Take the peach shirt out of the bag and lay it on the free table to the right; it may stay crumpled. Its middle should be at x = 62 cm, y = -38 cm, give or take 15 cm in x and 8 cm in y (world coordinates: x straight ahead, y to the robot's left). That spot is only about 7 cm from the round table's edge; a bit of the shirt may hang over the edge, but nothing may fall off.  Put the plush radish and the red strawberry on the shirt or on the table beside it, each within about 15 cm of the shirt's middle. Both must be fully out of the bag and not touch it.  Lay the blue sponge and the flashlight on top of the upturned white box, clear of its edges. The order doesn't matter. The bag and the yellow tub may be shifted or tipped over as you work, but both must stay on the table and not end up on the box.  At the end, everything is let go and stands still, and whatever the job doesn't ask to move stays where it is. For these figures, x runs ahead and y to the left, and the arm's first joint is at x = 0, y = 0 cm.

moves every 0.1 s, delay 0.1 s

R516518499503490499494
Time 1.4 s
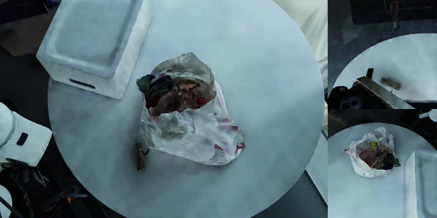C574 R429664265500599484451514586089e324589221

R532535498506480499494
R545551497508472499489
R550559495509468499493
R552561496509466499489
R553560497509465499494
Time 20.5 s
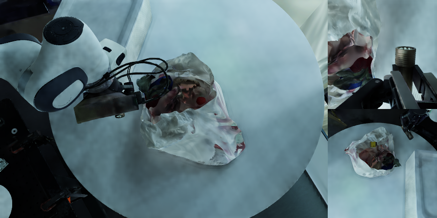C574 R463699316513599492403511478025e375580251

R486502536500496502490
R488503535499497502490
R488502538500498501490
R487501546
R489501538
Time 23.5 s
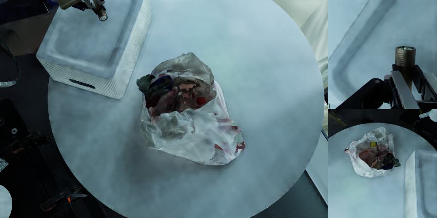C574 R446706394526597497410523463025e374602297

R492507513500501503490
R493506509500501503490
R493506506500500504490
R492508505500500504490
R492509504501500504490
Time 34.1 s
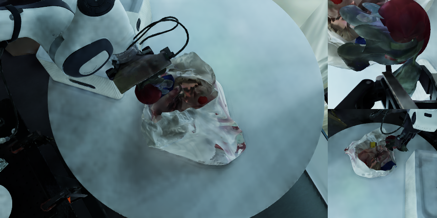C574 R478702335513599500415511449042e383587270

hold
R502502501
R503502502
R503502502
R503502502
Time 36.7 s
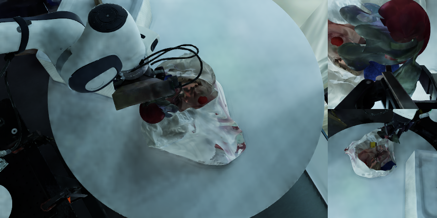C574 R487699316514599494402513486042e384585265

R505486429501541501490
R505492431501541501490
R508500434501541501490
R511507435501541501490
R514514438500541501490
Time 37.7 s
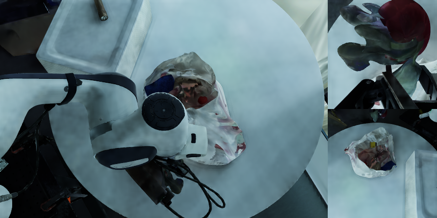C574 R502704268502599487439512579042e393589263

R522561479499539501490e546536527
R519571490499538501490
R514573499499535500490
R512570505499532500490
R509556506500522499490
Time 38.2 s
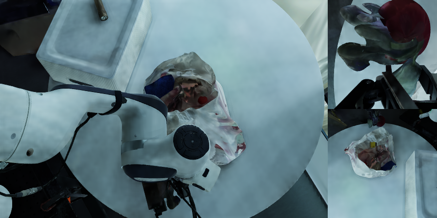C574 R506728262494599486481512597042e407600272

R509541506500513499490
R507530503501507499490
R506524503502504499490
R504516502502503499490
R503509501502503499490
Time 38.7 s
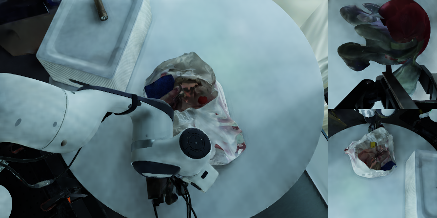C574 R508741263493599486489514599042e413609277

R503504501502502499518
R502501502502502499518
R502500502502502499518
R501501502502502499512
hold
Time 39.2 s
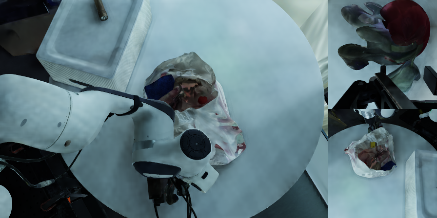C574 R509742263494599486490513599060e414610277

hold
hold
hold
R499499501
R499499501
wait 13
R498500500
R498500500
R498500500
R498500500
R498500500
hold
hold
hold
hold
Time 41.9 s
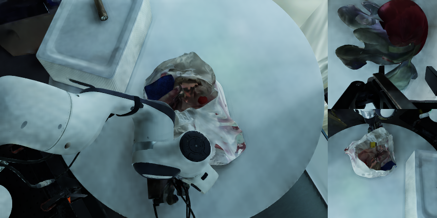C574 R508742264494599487492512599060e413609276

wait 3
R500477499500499500500
R500455499501497500500
R499434499501496501500
R496422500501495501500
R490421508501493501500
R484426517501490501500
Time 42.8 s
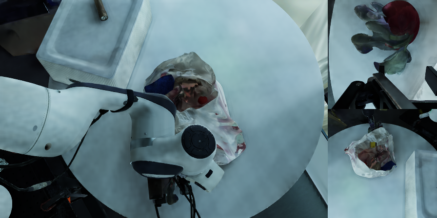C574 R510719266496599489486510599060e406600271

R476439531502485501509
R471450542503480501509
R469464552503477501511
R470474557504475501500
R478486561503476501506
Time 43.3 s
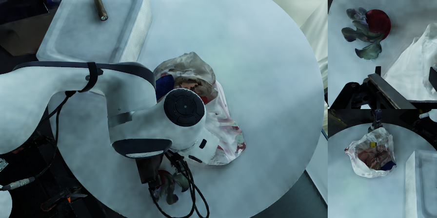C574 R502703284499600494467505594073e395591267

R485495562502477501500
R496506562501480500500
R506513563501482500500e516517523
R518519564501484499500e524526530
R527526565501486499500
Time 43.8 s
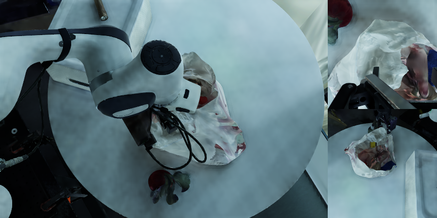C574 R494702309499600498446501584075e393591270

R532531566501487499500
R535535567501487500500
R531528548501490500500
R526521528500493500500
R521513511500495501500
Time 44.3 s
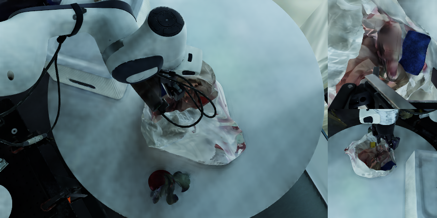C574 R499710330500600500437500577075e399599279

R517506504500497501500
R514503502501497501500
R510504503500497501500
R508505503
R506504504
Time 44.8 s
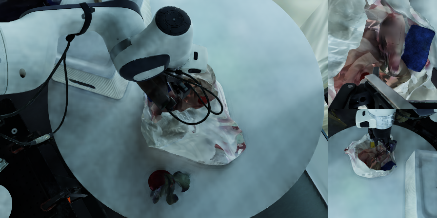C574 R503711330500600500435500576075e402602282

R504502504
R502500503
hold
R499498499
R499498498
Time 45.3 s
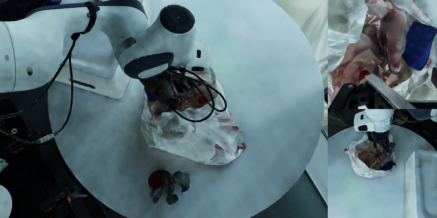C574 R504712332500600500434500575075e403604283

R499499498
R498499498
R498499499
R498499499
R498499499
R498499499
R498499499
R498499499
R498499499
R498499499
R498499499
R498499499
R498499499
R498500499
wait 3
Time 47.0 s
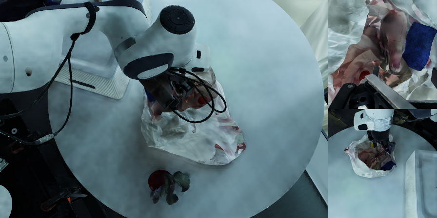C574 R503712331500600500434500575075e403604282

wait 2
R501515499
R503530497
R505541496
R508550497
R511555497
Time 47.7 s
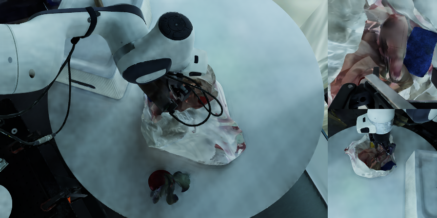C574 R502721329499600499434500575075e404606284

R512554498
R512547499
R512540500
R511534502
R511531504
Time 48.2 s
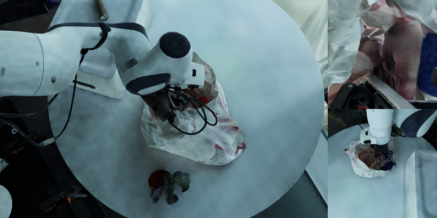C574 R502736328499600498434501575075e407611287

R510523504
R511516504
R511511504502500499460
R511507505502500499460
R511507505502500499460
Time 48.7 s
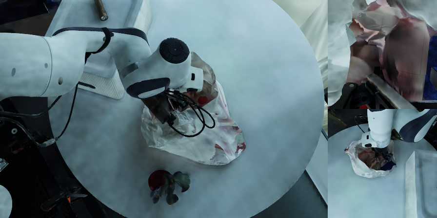C574 R502739327499600499435500576063e409613288

R511507505502499499460
R510507504501499499460
R509506503501500499460
R506504503500500500464
R502501502500500500473
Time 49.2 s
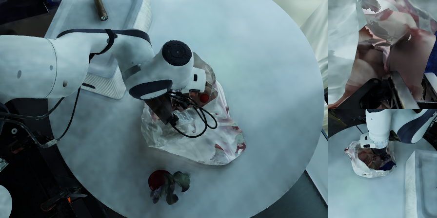C574 R505740328500600500434500575022e410615288

R499502501500500501478
R497503500499500501480
R497503499499500501480
R497503499499500501480
R497503499
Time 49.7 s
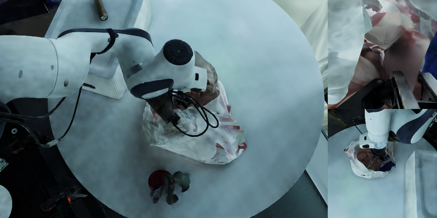C574 R506740329501600501434500575020e411615287

R497503499
R497503499
R497503499
R497489499504501502490
R497476499509503503490
R494464503514504503490
R490452506518505504490
R482444510520505504482
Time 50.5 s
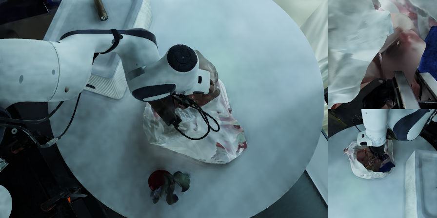C574 R508736331499599512437490577018e411613284

R473440512520505504482
R462438512520505504482
R455437511520504504490
R451437507519504504490
R450437503518504504490
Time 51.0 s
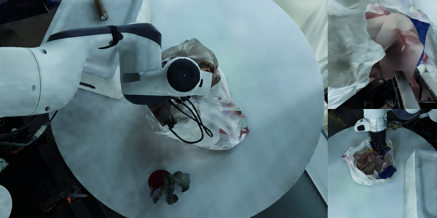C574 R502717339497593538444467576018e407602275

R453435497515504503490
R455432494512503503490
R459428490507501502490
R463424487504500502490
R467422485
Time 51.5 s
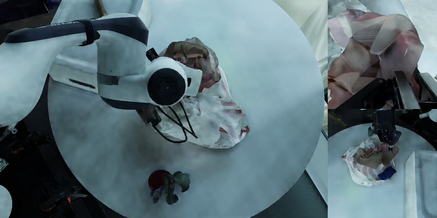C574 R494694341497585552446455571017e396591265

R470423481
R474447480497502502490
R478470482497502502490
R481490484496502503490
R483502486496501503490
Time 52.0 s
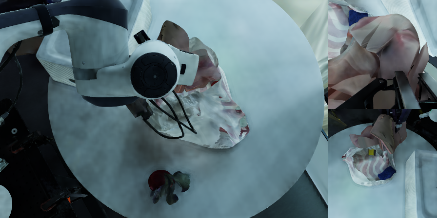C574 R490674340497584554446453570014e388585258

R485504487496501503486
R486502488496502503486
R488498490497502502486
R490495493
R492494497
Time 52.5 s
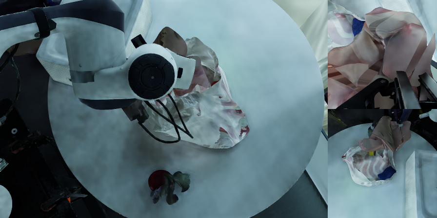C574 R488676337496586551448455572014e386584257

R495496499
hold
R501502500
R503503501
R503502501
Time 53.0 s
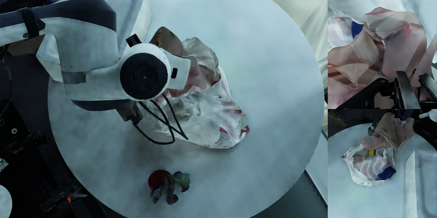C574 R486675336495586551448454572014e384583256

R503502502
R504502502
R503502502
R504502502
R504501502
R504501502
R504500502
R504500502
R504499502
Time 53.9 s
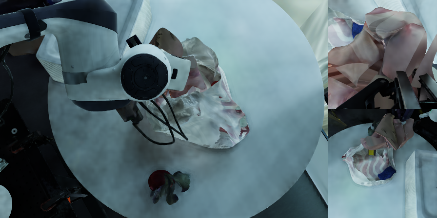C574 R486675336495586551448454573014e385583256

R503499501
R502499501
hold
hold
hold
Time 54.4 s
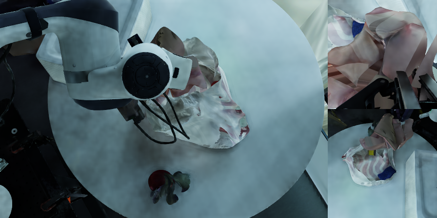C574 R487675336496586551448455573014e385583256

hold
R506500486498503500490
R512500472495506501490
R517500459493510501490
R513499466494509501490
R512498465494510502490
R511496463493511502490
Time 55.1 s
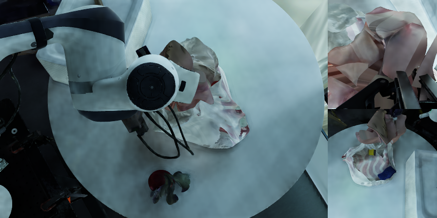C574 R493676326500589545454460579014e386583255

R513496458492512502490
R508495467494509502490
R508494466494510502490
R508494463493511503490
R510494457492512503490
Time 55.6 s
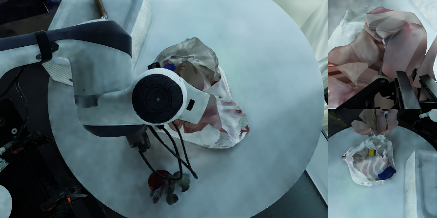C574 R499676313505593537464468587014e386583254

R505495466494509503490
R505496464494510503490
R507497462493511504490
R509498457492512504490
R506498467494509504490
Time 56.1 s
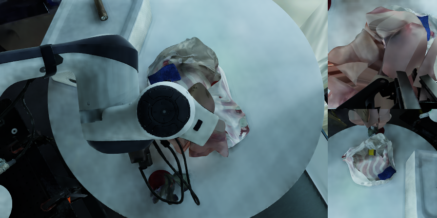C574 R505676299509596527475475594014e387584253

R509503467494510504490
R512508465493511504490
R516513460491513504490
R512511469493510504490
R513515470494508503490
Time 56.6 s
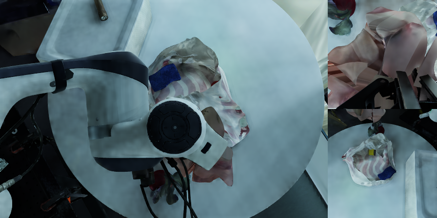C574 R510678286510598518487483598014e390585253

R515518470495507503490
R518522466495507503490
R515518473496505502490
R517522474497505502490
R518525475497505501490
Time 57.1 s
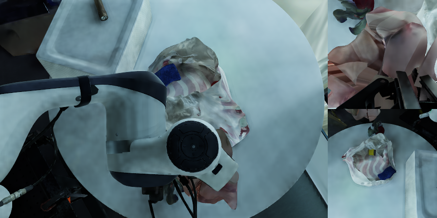C574 R516685276509599513494488599014e396587255

R521530473497505501490
R517524479498504501490
R518525479498504501490
R519527479499504501490
R522530477499504501490
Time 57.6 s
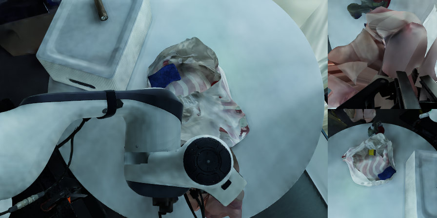C574 R522695267509599507499493600014e403592257

R517524482500503501490
R518528482499503500490
R518531483499504500490
R519536481499504500490e526521499
R514528485500504501490e521517498
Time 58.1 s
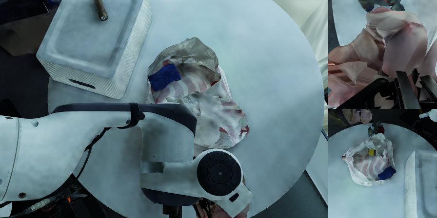C574 R528706260509600503503497600014e410598258

R513532487501503501490
R511535490
R509528496
R506533499
R504538501
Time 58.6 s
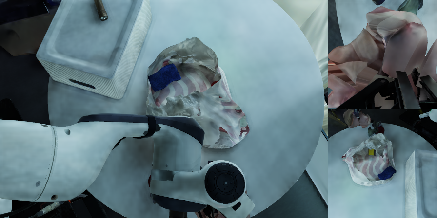C574 R531718256508600501506499600013e417604259

R502541502
R500540502
R499535502
R500522502
R497516503
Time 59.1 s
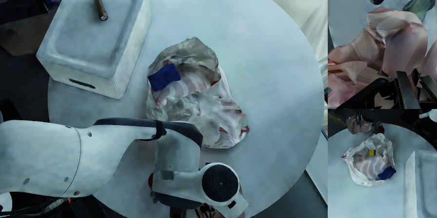C574 R531732256508600500506499600013e421609261

R496512504503500500490
R494511504503500500490
R493510504503500500490
R491509504503501500490
R489508504503501500490
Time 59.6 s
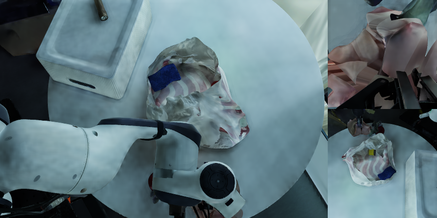C574 R531736257509600500505499600013e423611261

R487507504503501500490
R485507505503501500490
R483507504503501501490
R483506503503501501490
R484505502503501502490
